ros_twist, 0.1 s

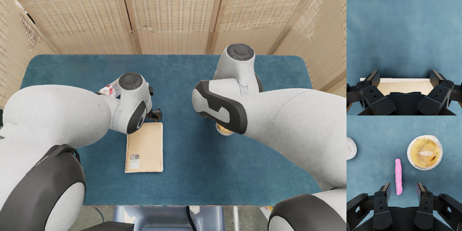R 575 -144 103, 0 1 -100, -98 -17 0, 45. L 517 141 16, 1 0 -100, 12 -99 0, 85. Camera 214 -11 851, 37 4 -93, 10 -100 0

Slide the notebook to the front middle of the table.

right_twist: {linear: {x: 0.000, y: 0.000, z: 0.000}, angular: {x: 0.00, y: 0.00, z: 0.00}}
right_gripper: {position: 0.045}
left_twist: {linear: {x: -0.024, y: -0.005, z: 0.002}, angular: {x: -0.01, y: 0.00, z: 0.03}}
left_gripper: {position: 0.085}
